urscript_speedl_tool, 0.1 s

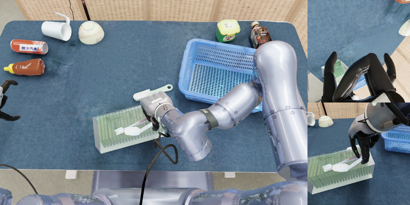R -8 676 277, -33 86 -40, -42 24 87, 29, tips -29 97 111, -50 120 134, -46 76 90, -56 72 72, -63 75 50. L -448 637 339, 52 75 41, -7 -45 89, 96, tips 30 74 132, 43 155 136, 39 78 82, 46 78 64, 56 80 46. Camera 795, 0 88 47, 100 0 0

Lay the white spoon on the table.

speedl(in_tool([-0.004, 0.003, 0.013, 0.00, 0.00, 0.00]), a=5) # right
rq_move(189) # right
set_thumb([0.000, 0.000, 0.000]) # right
set_index([0.000, 0.000, 0.000]) # right
set_middle([0.000, 0.000, 0.000]) # right
set_ring([0.000, 0.000, 0.000]) # right
set_little([0.000, 0.000, 0.000]) # right
speedl(in_tool([0.000, 0.000, 0.000, 0.00, 0.00, 0.00]), a=5) # left
rq_move(0) # left
set_thumb([0.000, 0.000, 0.000]) # left
set_index([0.000, 0.000, 0.000]) # left
set_middle([0.000, 0.000, 0.000]) # left
set_ring([0.000, 0.000, 0.000]) # left
set_little([0.000, 0.000, 0.000]) # left
